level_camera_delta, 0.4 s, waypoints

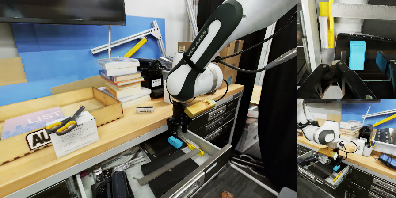R 125 384 533, 0 100 2, -81 2 -58, 54. Camera 331, -1 38 93, 100 3 0

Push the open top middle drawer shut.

R606487350500500502501
